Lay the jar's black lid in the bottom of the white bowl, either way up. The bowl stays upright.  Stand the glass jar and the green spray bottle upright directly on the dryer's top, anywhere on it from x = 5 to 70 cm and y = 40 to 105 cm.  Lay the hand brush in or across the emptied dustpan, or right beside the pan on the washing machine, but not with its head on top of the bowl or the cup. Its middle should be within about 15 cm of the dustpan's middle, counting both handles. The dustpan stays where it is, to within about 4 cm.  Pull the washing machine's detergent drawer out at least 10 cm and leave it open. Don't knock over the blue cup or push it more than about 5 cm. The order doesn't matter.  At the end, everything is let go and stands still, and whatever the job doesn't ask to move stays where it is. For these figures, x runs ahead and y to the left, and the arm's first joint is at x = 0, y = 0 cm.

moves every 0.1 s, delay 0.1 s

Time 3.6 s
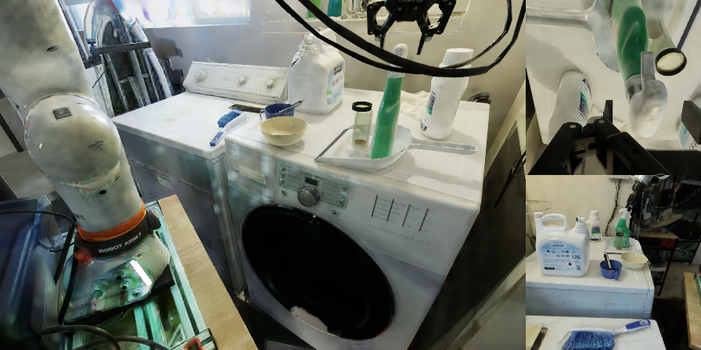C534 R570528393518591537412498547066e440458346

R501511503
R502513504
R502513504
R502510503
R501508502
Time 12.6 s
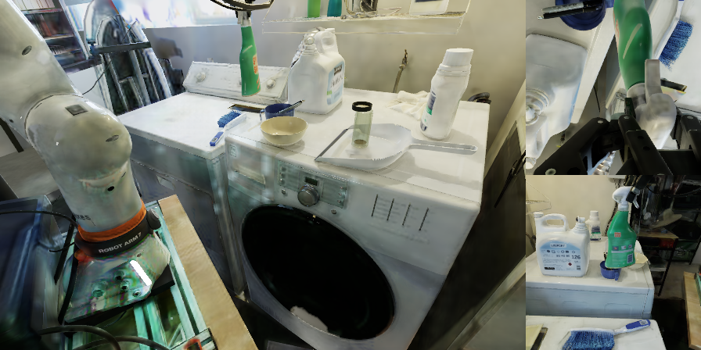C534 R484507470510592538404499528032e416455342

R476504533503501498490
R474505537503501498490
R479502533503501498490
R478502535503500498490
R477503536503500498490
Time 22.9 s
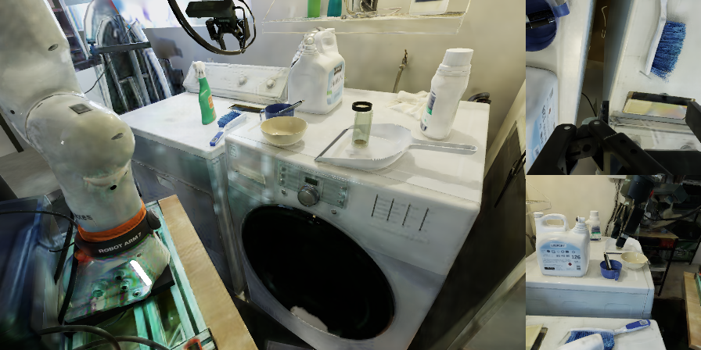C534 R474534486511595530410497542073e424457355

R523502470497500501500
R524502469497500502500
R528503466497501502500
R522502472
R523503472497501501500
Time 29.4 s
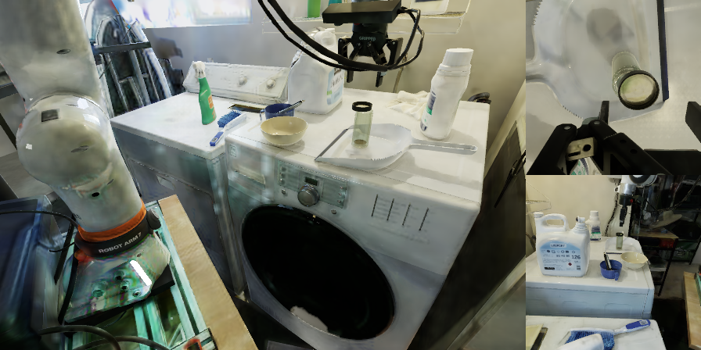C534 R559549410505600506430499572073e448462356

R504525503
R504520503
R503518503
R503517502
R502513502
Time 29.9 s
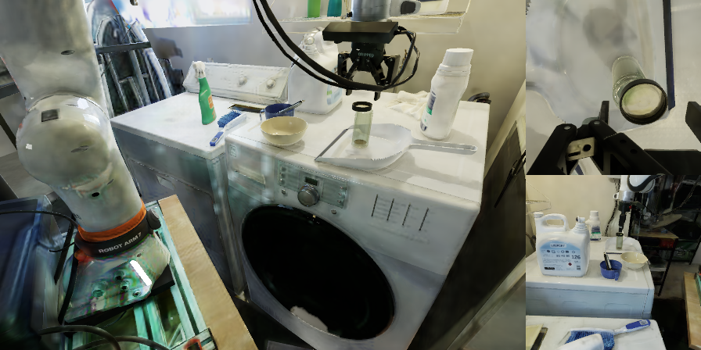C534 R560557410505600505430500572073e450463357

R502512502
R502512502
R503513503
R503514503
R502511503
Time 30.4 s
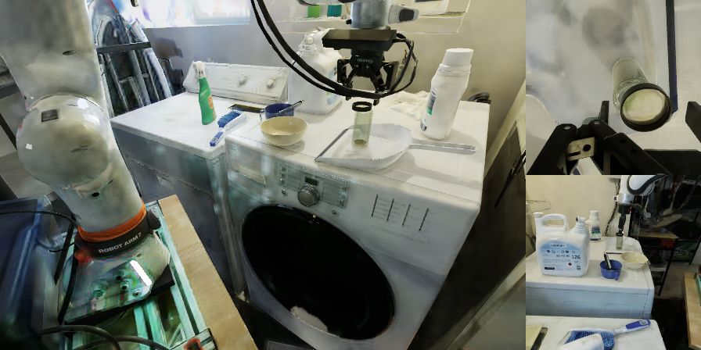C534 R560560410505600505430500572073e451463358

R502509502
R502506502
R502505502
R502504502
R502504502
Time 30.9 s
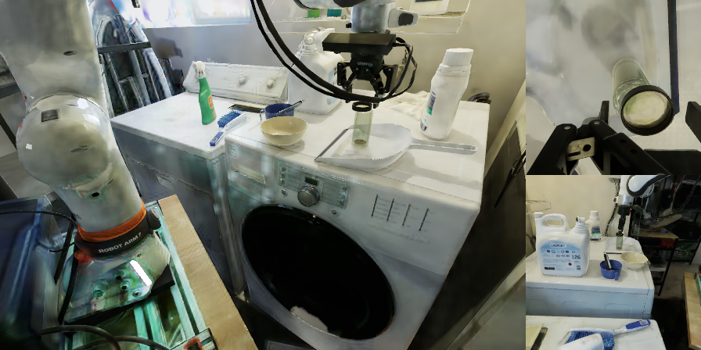C534 R560561410505600505430500572073e452463358

R501504502
R500503501
hold
hold
R499499501
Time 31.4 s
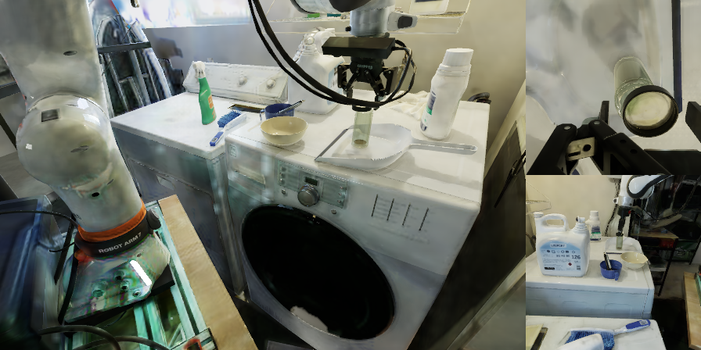C534 R561563411506600506430500571073e452463358

R499499501
hold
hold
hold
hold
R499499500500500500460
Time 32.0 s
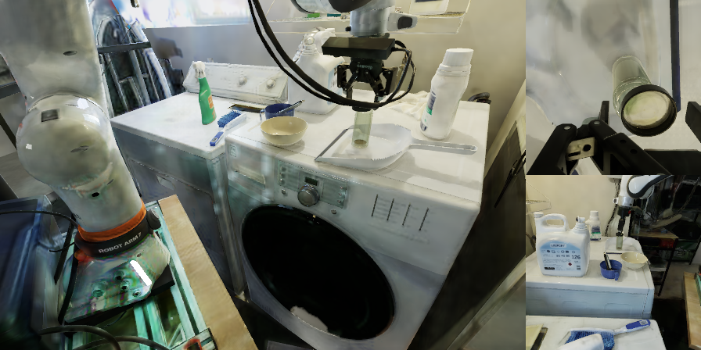C534 R561563411506600507430500572073e452463358

R499499500500500500460
R499499500500500500460
R499499500500500500460
R499499500500500500460
R499499500499500500460
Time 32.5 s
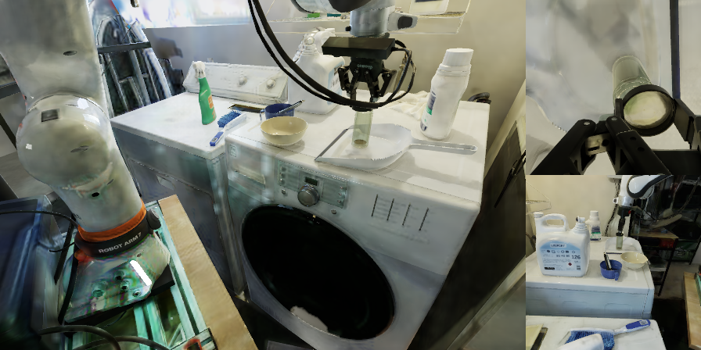C534 R561563411506600507430500572049e452463358

R499499500499500500460
R499499500499500500460
hold
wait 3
R498489499499499501490
R497477499499498501490
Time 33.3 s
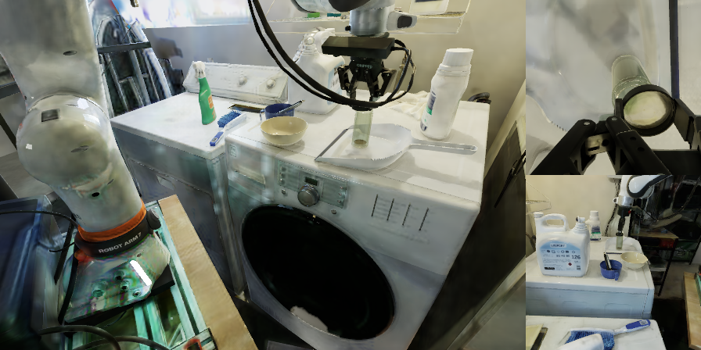C534 R561562411506600507430500571049e451463358

R484474503499495500490
R472476508499493500490
R468483509499493500490
R460493508499493500490
R456500506499493500490
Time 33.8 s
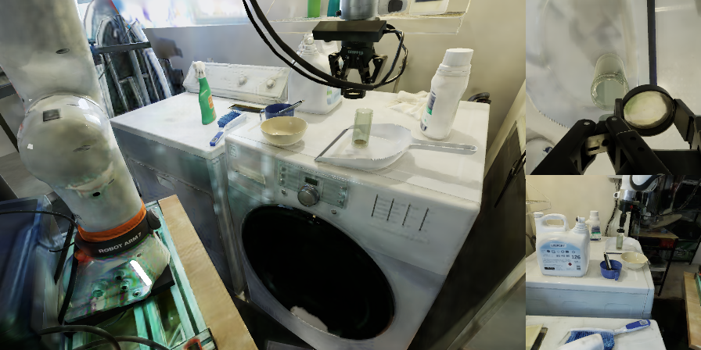C534 R554555415506600508426499568049e446461356

R454504505499494500490
R453505506499493499490
R454505507499494498490
R455504508499494498490
R456504508500494497490
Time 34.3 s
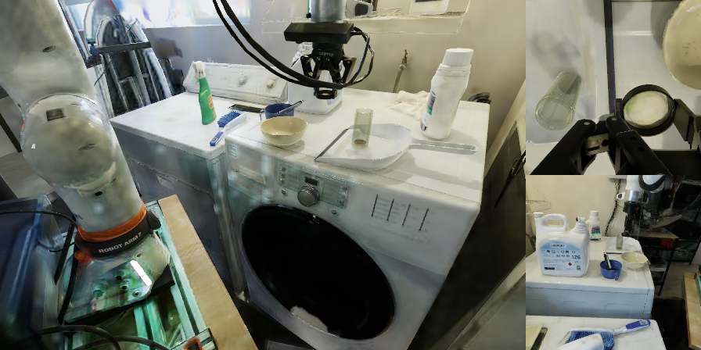C534 R536556419503600507421498561049e436458352

R456504508500495497490
R459504507500496497490
R471502505500498497490
R476501504500499497490
R481501504
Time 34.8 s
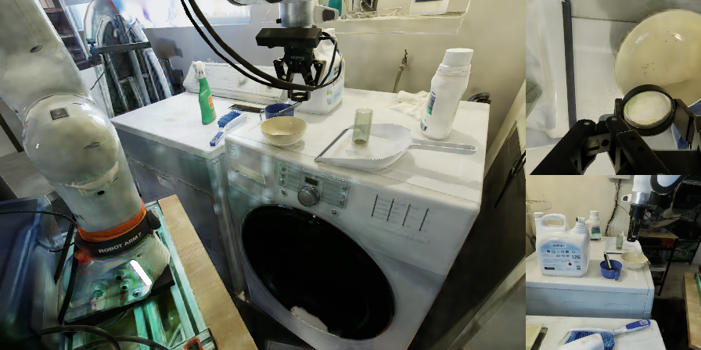C534 R520557423502600507416498554049e428456348

R483502504500500498490
R485502504
R488501504501500498490
R492500504
R493500504
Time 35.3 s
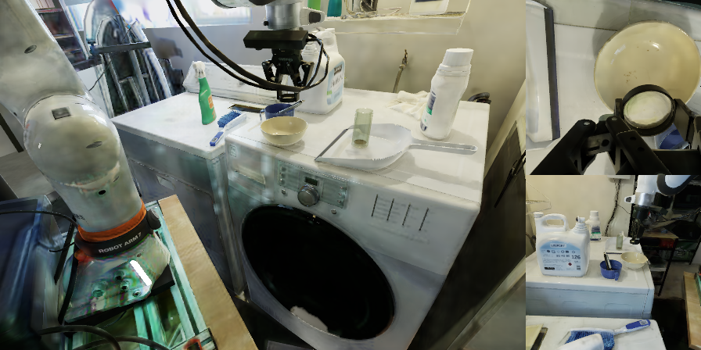C534 R513558424502600507414498551049e424456346

R493500504
R493500505501502498490
R492500506
R494500505
R497499504
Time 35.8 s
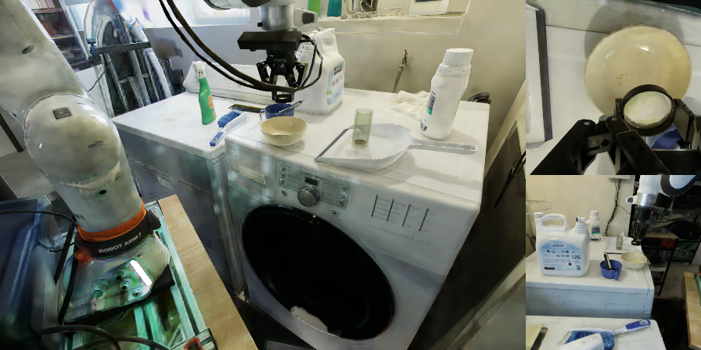C534 R510558425503600507413499550049e422455344

R500499503
R502499503
R502499503
R502499503
R502500502
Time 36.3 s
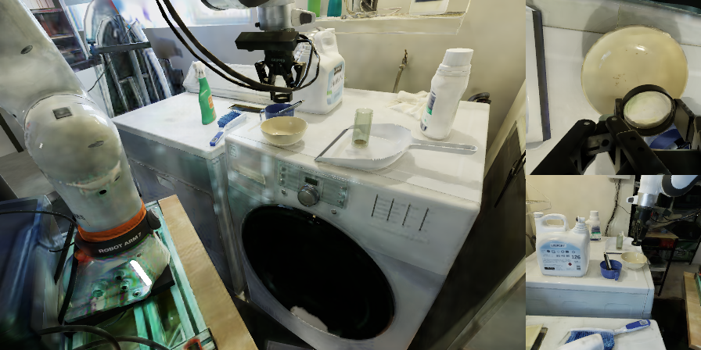C534 R509558425503600507414499551049e421455344

hold
hold
hold
hold
R501513500
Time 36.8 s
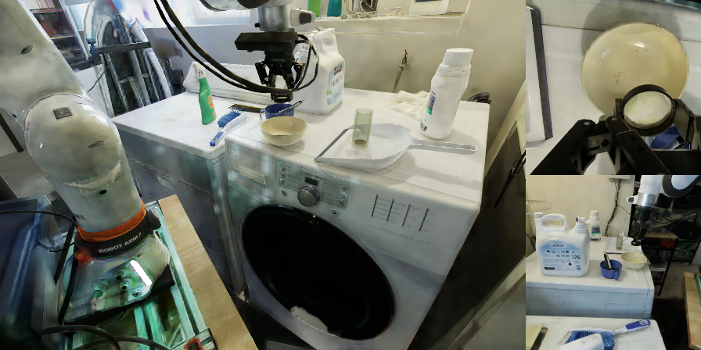C534 R509558426504600508415499552049e422455344

R502527500
R502541500
R503549501
R504545502
R504541502
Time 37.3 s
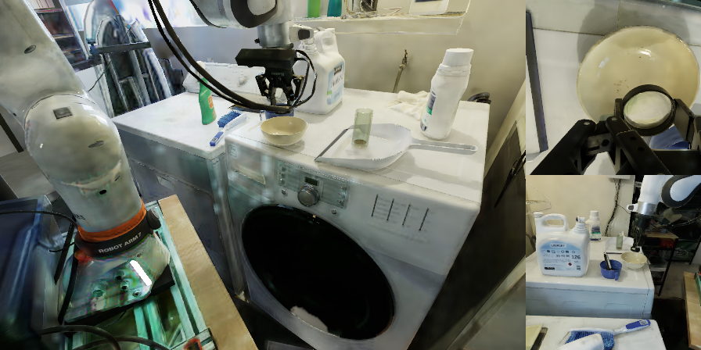C534 R509568425505600509415500552049e424456346

R504535503
R504530502
R503523502
R503520502
R503517502
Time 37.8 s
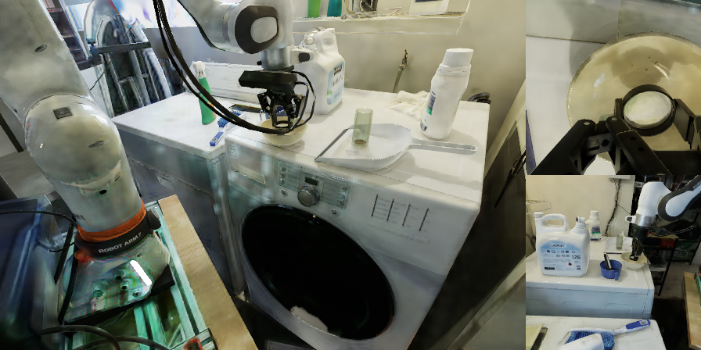C534 R509579425505600508415500553049e429456350

R503516502
R503513501
R504513501
R504513501
R503514501
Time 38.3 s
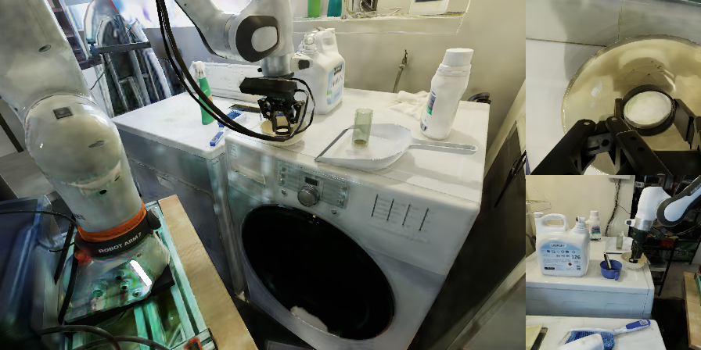C534 R509583426505600508415500553049e431457352

R503514501
R503511501
R503508501
R503505501
R503504501
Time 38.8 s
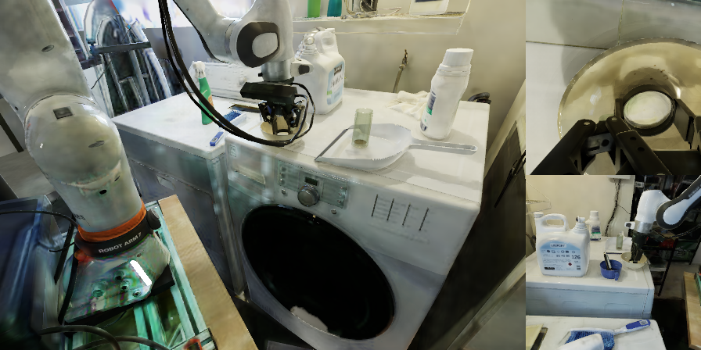C534 R509586426505600508415500552049e433457353

R503504501
R503503501
R503501502
R503500502
R503499502
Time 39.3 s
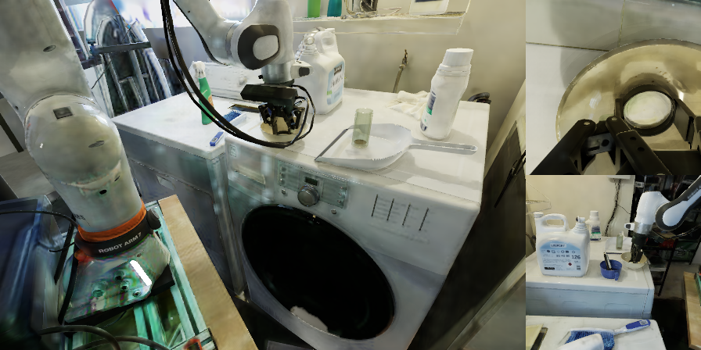C534 R509587426504600508415500552049e433457354

R502499501
hold
hold
hold
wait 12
R501499499500499500514
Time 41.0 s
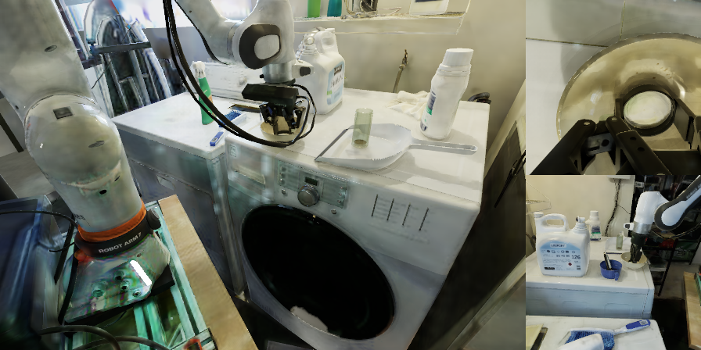C534 R510587426504600508415500552049e434457354

R501499499500499500511
R501499499500499500511
R500499500500499500505
hold
hold
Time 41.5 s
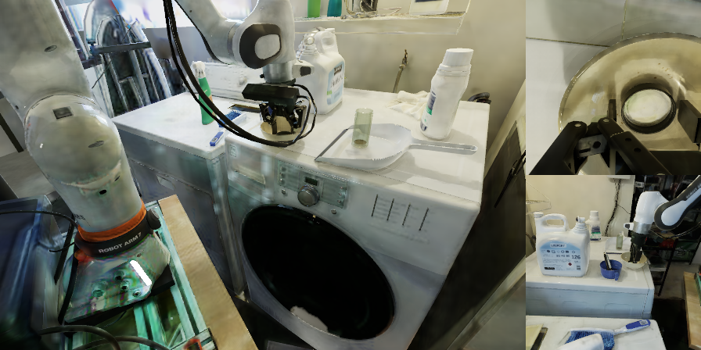C534 R510587426504600508414500552061e434457354

hold
hold
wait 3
R500486500501501500500
R500473500501502499500
R500452500502503498500
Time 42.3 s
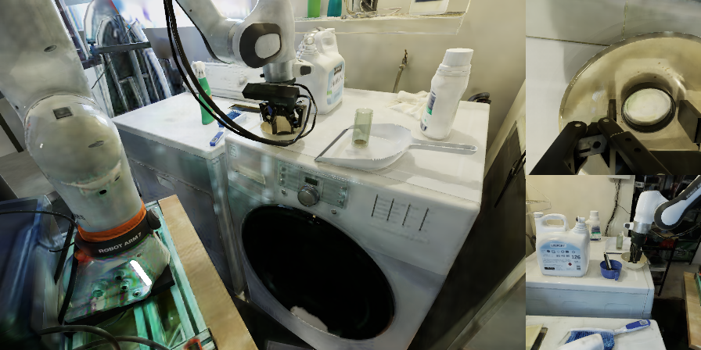C534 R510586426504600508414500551061e433457353

R499436499503505498500
R505427496504507497500
R511423493505509497500
R521440488505510497514
R530459486505509498514
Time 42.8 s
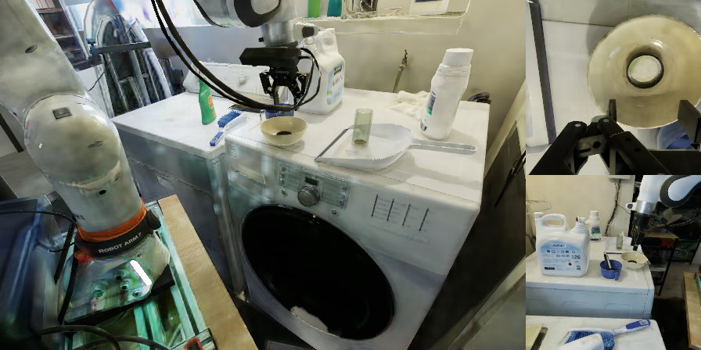C534 R513562425508599511416501554062e424456346

R536475485505509498511
R527489491503506500500
R530497492503505500500
R534502493503504500500
R542504491503504500500
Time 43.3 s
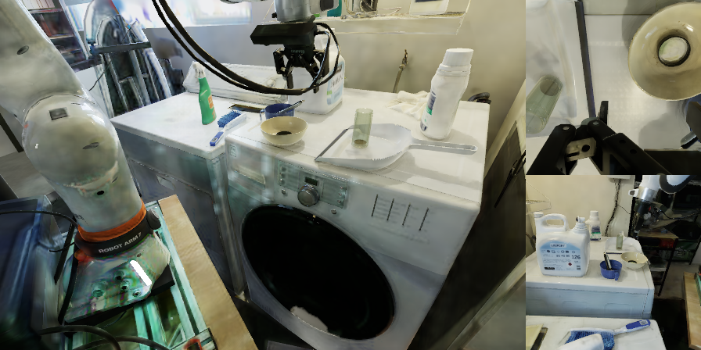C534 R524552418513598514421502561074e422455343

R537505495503503500500
R540505496504503499500
R542505497504503499500
R546504495505503499500
R540504498505502499500
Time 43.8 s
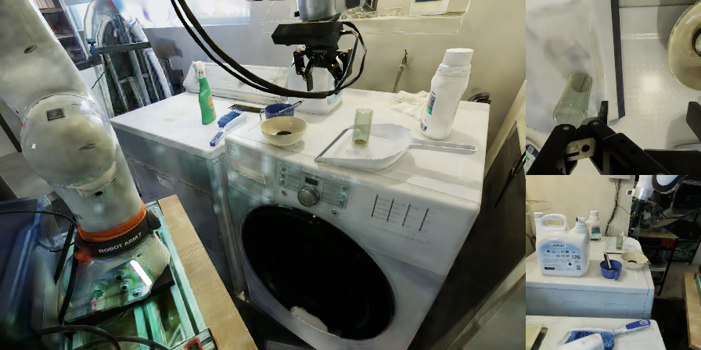C534 R537552412514598514423502564074e428456345

R538505499505502499500
R534505501504502498500
R532505502504502498500
R529505502504502498500
R525504503504502499500
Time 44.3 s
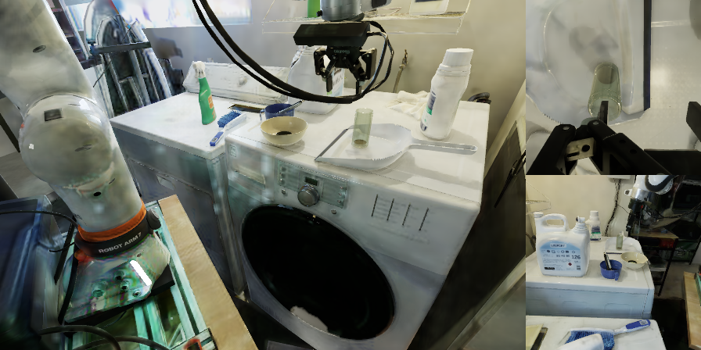C534 R548552408515598516425501566074e434457348

R521504504504502499500
R519504505504502499500
R517504505503502499500
R517504505503501499500
R517505504503501499500
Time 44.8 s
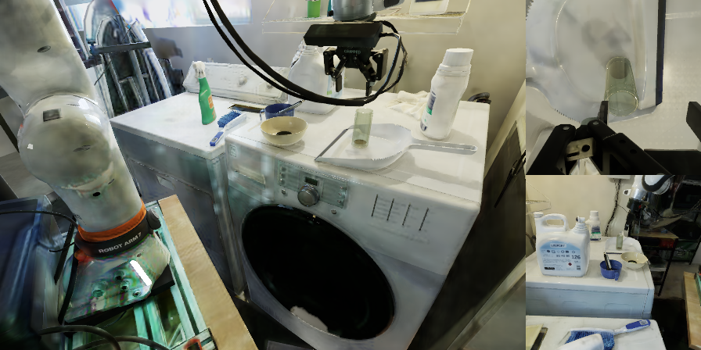C534 R553552407516597516426501567074e437457349

R516505504504501499500
R514505505503501499500
R511504506503501499500
R509504507503501499500
R508504508503501499500
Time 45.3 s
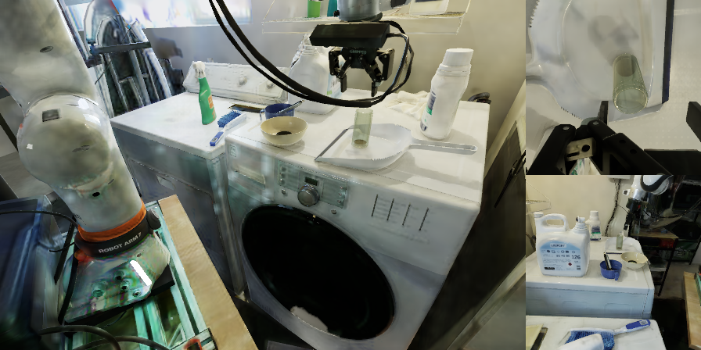C534 R556552406516597517426501567074e439458350

R507504507503501499500
R507504507503501499500
R506504506
R505503504
R503502503
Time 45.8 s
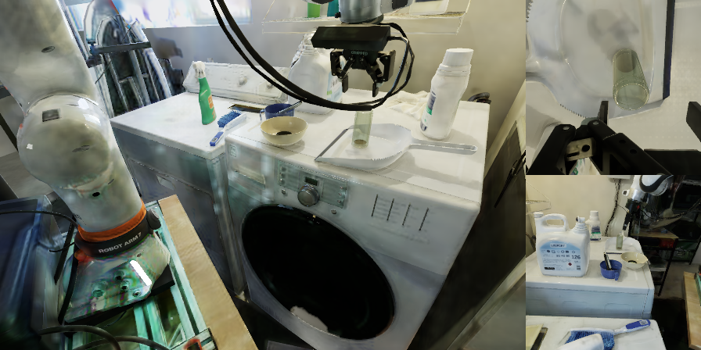C534 R557553407517597519427500568074e439458350

hold
hold
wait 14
R502510500
R506520500
R509531501
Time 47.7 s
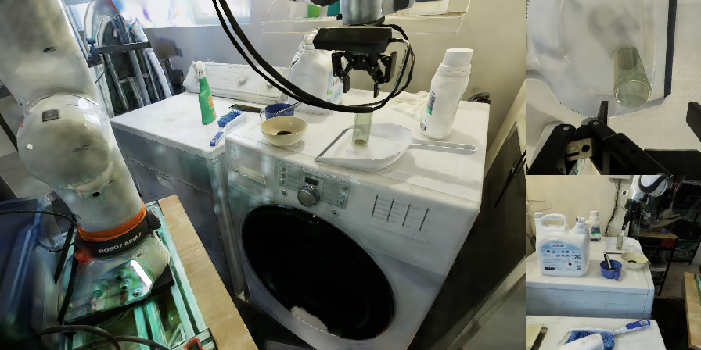C534 R558554408517597519427500568074e441458351

R512537502
R511533501
R510529502
R508524502
R507520502
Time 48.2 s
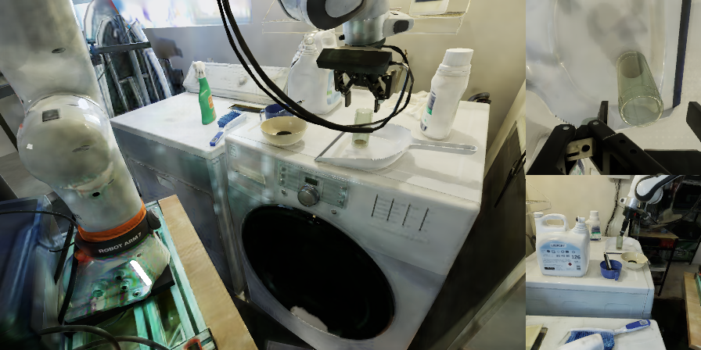C534 R560564408517597519427499568074e445460354

R506518502
R505513502
R504512502
R504512502
R504513503
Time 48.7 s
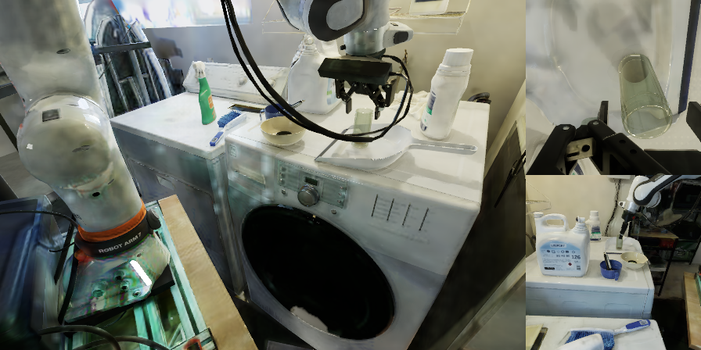C534 R562568409517597519427499568074e448461355

R505514503
R504513502
R504510501
R503508501
R503505501
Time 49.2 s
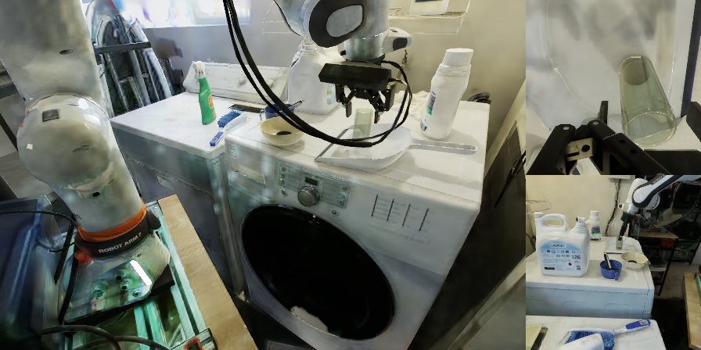C534 R562571409517597519427499568074e449462356

R503505501
R503504501
R503504501
R502504500
R502503500
R501502500
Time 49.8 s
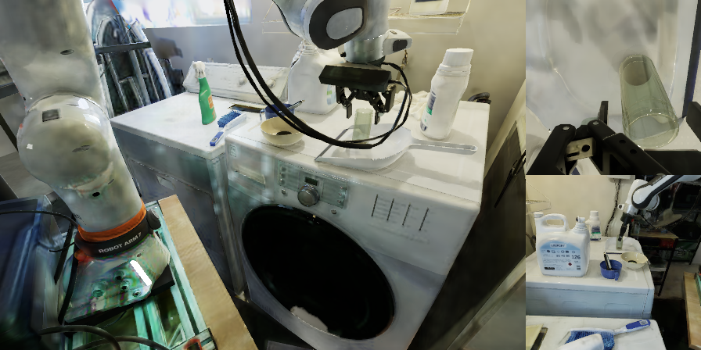C534 R562572410517597519427500568074e450462357

hold
hold
hold
hold
R501499499500500500460
R501499500500500500460
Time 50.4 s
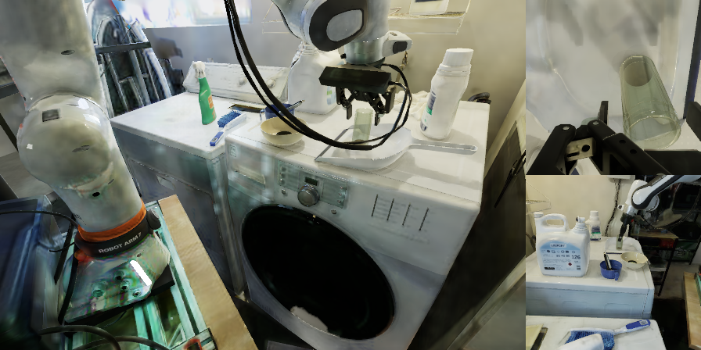C534 R563572410517597519427500568073e450463357

R500499500500500500460
R500499500500500500460
R500499500500500500460
R500499500500500500460
R500499500500500500460
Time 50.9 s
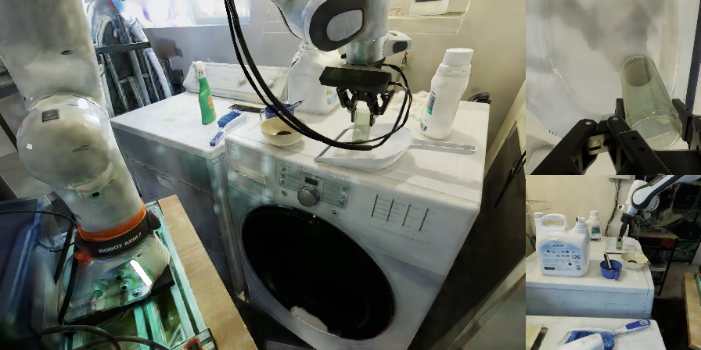C534 R563572410517597519427500568048e450463357

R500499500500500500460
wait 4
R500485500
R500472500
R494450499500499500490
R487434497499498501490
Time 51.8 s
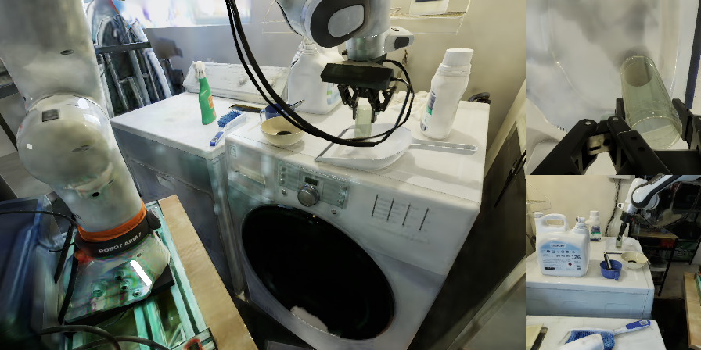C534 R564569410518596520427500568048e449462356

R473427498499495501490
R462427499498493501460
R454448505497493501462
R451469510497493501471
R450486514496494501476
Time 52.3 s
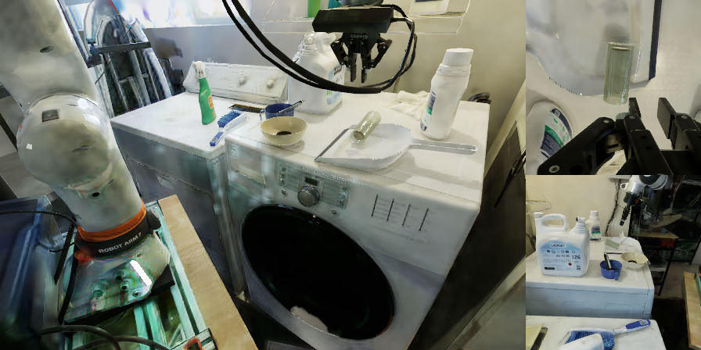C534 R555543414517596523422499562019e438458350

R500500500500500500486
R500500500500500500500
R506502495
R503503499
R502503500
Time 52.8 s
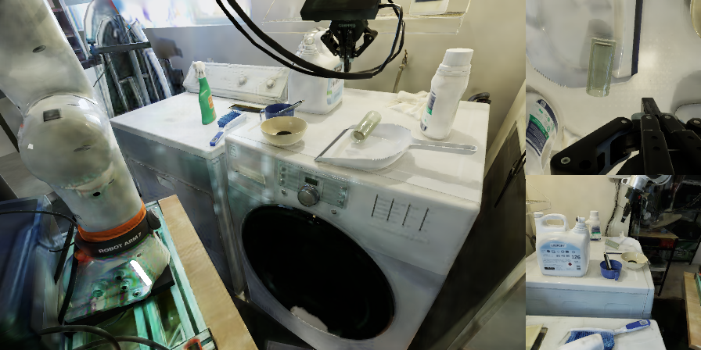C534 R550539417516596524419499559000e434457348

R501503500
R509512501495502505540
R516521503490503509540
R525530504485505513540
R533536505481508515540
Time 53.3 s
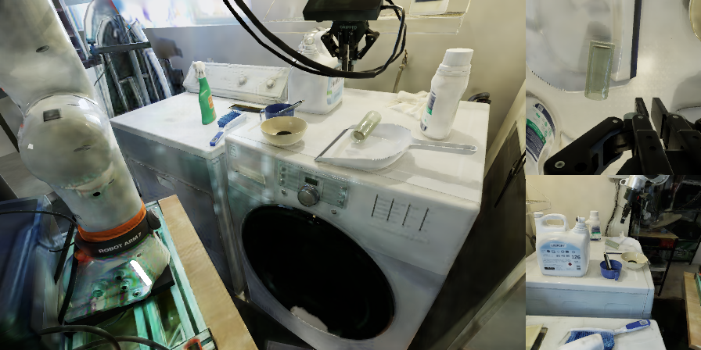C534 R551541417512597521419497559016e438458350

R538539506478509516540
R541540507477509516540
R542540508477509515535
R542541508477509514526
R535531506481508510517
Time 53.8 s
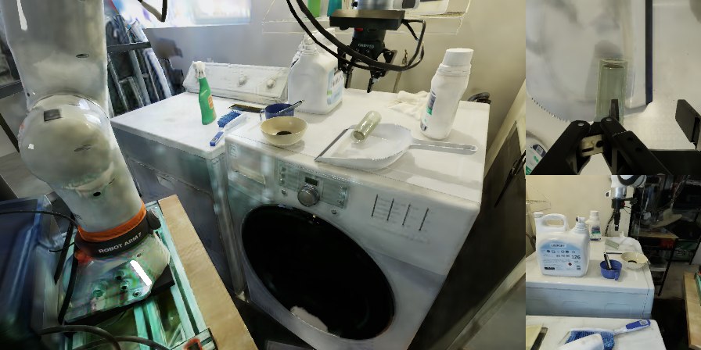C534 R561555419492600500424494565061e459469364

R532531505482507508508
R528530503483507507500
R523533502486506504500
R520534501489505501500
R515530500491504499500
